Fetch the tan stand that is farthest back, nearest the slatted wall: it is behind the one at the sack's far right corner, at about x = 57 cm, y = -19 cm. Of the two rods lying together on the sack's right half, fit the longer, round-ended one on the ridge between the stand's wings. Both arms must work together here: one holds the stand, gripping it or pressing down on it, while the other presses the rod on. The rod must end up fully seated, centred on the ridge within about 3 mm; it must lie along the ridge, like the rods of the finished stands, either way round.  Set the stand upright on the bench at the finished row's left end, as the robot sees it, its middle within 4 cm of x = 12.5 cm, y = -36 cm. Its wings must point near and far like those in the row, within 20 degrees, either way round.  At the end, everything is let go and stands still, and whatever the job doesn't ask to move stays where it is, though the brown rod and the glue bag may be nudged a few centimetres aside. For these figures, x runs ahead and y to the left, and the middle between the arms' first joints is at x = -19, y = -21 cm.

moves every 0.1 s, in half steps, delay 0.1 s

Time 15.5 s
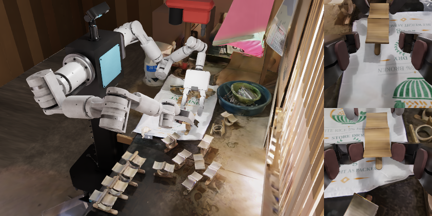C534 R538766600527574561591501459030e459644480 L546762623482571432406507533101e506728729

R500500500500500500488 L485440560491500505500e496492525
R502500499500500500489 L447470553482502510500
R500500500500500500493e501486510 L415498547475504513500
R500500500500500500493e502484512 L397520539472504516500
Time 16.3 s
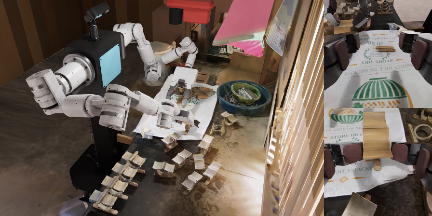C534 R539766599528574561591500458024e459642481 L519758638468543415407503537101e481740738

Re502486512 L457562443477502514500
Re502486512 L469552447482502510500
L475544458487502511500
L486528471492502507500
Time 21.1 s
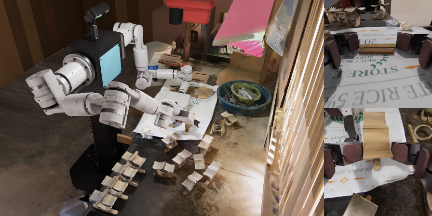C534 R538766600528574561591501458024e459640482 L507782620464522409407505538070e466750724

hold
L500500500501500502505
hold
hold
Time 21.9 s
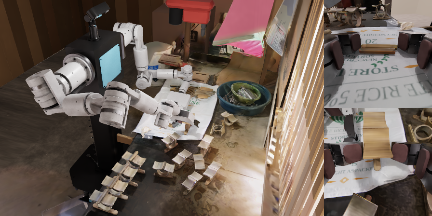C534 R538766600528574561591501458024e459640482 L507782620465522409407505537074e467749724

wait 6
R501498502500502500490 L501490502
R499496503500506500490 L503476503
R494498502499510498490 L511448507
R495500504501510497490 L517424511501500502500
R495506504 L518408515501500504500
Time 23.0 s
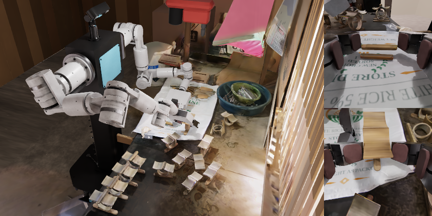C534 R538766600532574559589499454024e458639482 L508776621464523409407502537074e467749725

R498510501 L522400514
R498508501 L530408506500500500500
L535418498501500502500
L561446474
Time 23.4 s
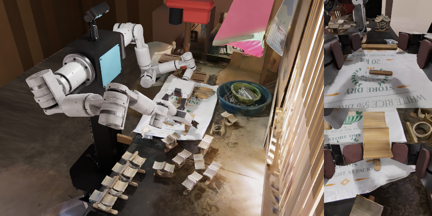C534 R538767600533574559588500452024e458640481 L513756622464522409407499537074e475746726

L583472454e585472457
L588488443e586466450
Re501492508 L587492440
Re501490508 L572498451
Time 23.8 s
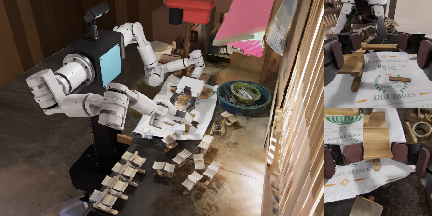C534 R538767600533573560588500452024e458640481 L529751614464522409407499537074e490741720

L556498461
L536498475
L522496484
L511498494
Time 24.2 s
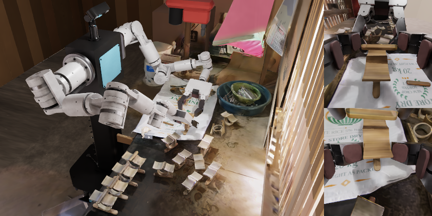C534 R538767601533573560588500452024e458640482 L540751607464522409407499537074e500735715

hold
hold
hold
hold
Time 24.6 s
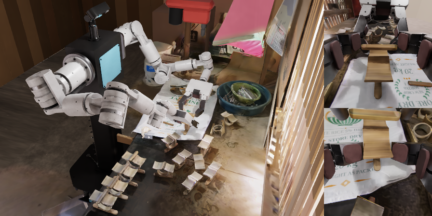C534 R538767601533573560588500452024e458640482 L541751606464522409407499537074e501734714

L502506499503498501500
L504512501505496502500
L502516499
L498518501503498501500
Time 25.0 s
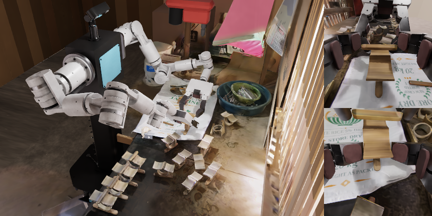C534 R538767601533573560588500452024e458640482 L542752606465524409406498535074e501735714

L498518501
L498520501
L500518500
L500518500
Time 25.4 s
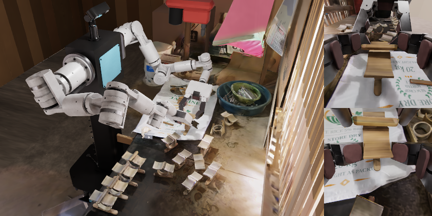C534 R538767600533574559588500452024e458640482 L541755606466524409406497535074e500735714

L500510500
L500504500
hold
hold
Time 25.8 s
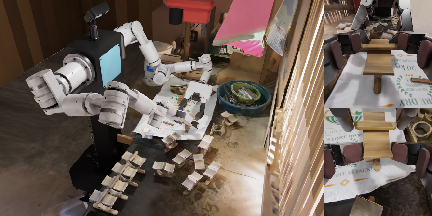C534 R538767600533574559588500452024e458640482 L541757606466524409406497535074e499736714

L498504501
L498508501
L500510500
L500510500
L500508500
hold
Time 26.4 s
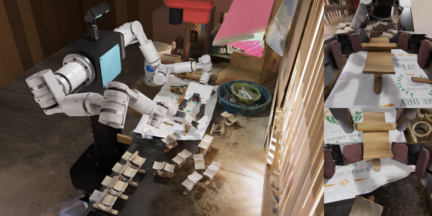C534 R538767600533574559588500452024e458640482 L541758605466524409406498535074e499736714

hold
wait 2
L500500500500500500530
L498500501500500500530
L500500500500500500509
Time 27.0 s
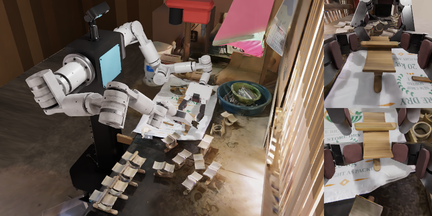C534 R538767600533574559588499452024e458640482 L541759606466524409406497535097e499736714

hold
hold
hold
hold
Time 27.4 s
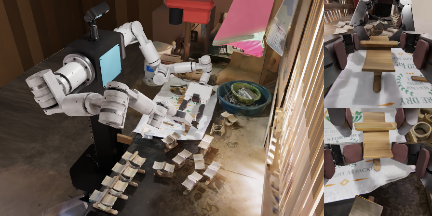C534 R538767600533574559588499452024e458640482 L541759606466524409406497535101e499736715

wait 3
L503496509
L507492519
L515478543
L523466560
R497486497500498500490 L530454568
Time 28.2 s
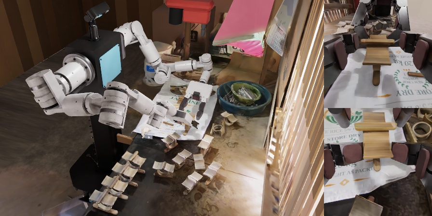C534 R538767600533574559588499452024e458639482 L543757612465524409406497535101e501734718

R493474492500496500490 L529446570
R485446482501490497490 L525452559
R479420476503486497490 L520462546
R470410462503478497490 L513474531
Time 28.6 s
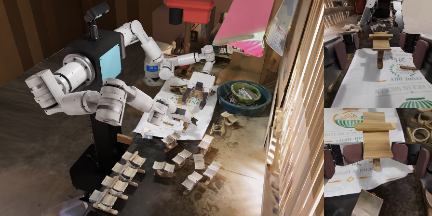C534 R534757598529572563591500458024e454633478 L548746626465524409406497535101e506728725

R460412453503470497490 L509484520
R449440440501460497490 L505494509
R438464433501450497490
R430486427499446498490
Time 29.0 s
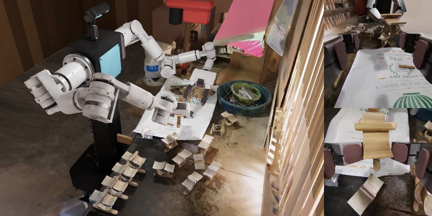C534 R523744589513571569599498484024e449627473 L549744628466525409406497535101e508726726

R427496426497444499490
R425500427498442501490
R425502427498440501490
R423504427496440499490
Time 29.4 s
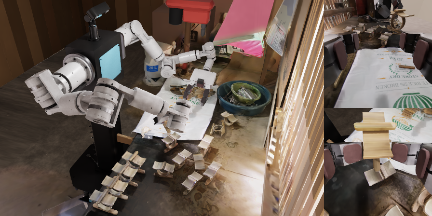C534 R506742573482572568596498527024e453633475 L549744628466525409406497535101e508726726

R422504430496442499490
R432522439497444499490
R437542448497446499490
R446572462497452499490e535552575
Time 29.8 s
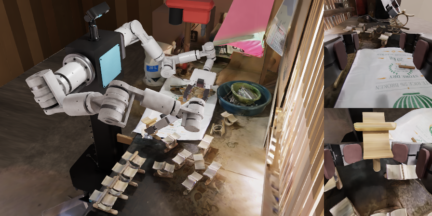C534 R488746557454573550572498569024e461643488 L549744628466525409406497535101e508726726

R459592474497458497490e532558573
R467590480495466498490
R474576488497472499490
R485558493498482501490
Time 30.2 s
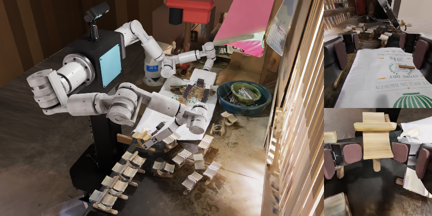C534 R482762553445575537553497585024e466652499 L549744628466525409406497535101e508726726

R491544493496490501490
R495534493
R499526496e503506514
R499514498e499500498
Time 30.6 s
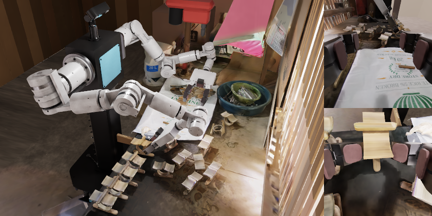C534 R481770552443575532547498588024e469656511 L549744628466525409406497535101e508726726

hold
hold
hold
R500500500500500500540
R500500500500500500540
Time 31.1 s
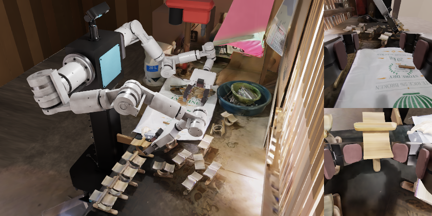C534 R480771552443576532547499588028e469656511 L549744628466525409406497535101e508726726

R500500500500500500540
R500500500500500500540
R500500500500500500532
R500500500500500500511
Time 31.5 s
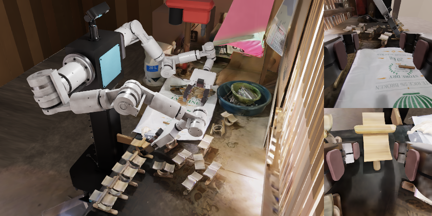C534 R480771552443576532547499588095e469656511 L549744628466525409406497535101e508726726

hold
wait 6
R505492496
R509482495
R518466490
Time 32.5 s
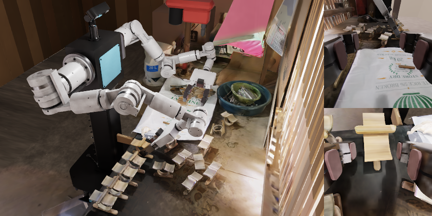C534 R481770551442575532547499588101e469656512 L549744628466525409406497535101e508726726

R523454488
R530446483500504500500
R531440480500506500500
R529448479497506499500
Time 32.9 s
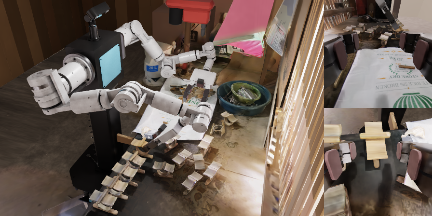C534 R485760549443575534549498587101e469658512 L549744628466525409406497535101e508726726

R524456483500504500500
R517470488
R511484490498502501500
R505494496
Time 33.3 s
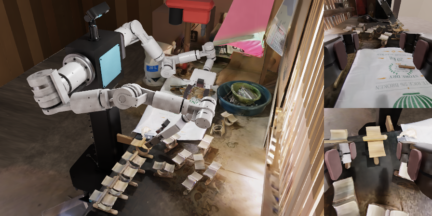C534 R490751547445576535552497586101e469660512 L549744628466525409406497535101e508726726

hold
hold
hold
hold
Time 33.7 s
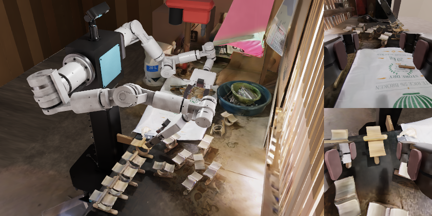C534 R490751546445576535552498585101e470661513 L549744628466525409406497535101e508726726

hold
hold
hold
hold
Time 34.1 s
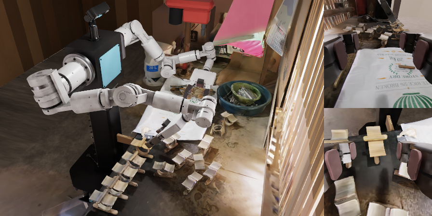C534 R490751546445576535552498586101e470661513 L549744628466525409406497535101e508726726

hold
hold
hold
hold
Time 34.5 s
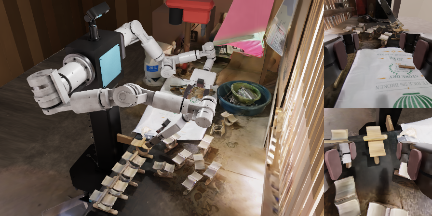C534 R490751546445576535552498586101e470661513 L549744628466525409406497535101e508726726

hold
hold
hold
hold
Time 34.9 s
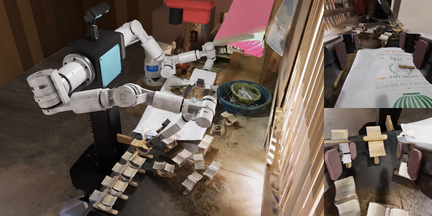C534 R490751546445576535552498586101e470661513 L549744628466525409406497535101e508726726

done
